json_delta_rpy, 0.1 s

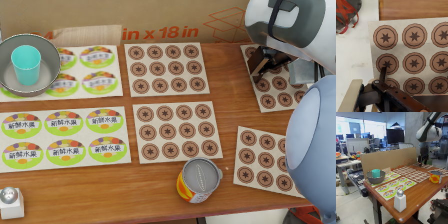R 654 -230 2, -2 0 -100, -11 99 0, 88. Camera 159 196 861, 43 -20 -88, -8 -98 19

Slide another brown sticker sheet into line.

{"arm": {"position": {"x": -0.7, "y": 1.8, "z": 0.4}, "rotation": {"roll": 0.1, "pitch": 0.0, "yaw": 3.1}}}
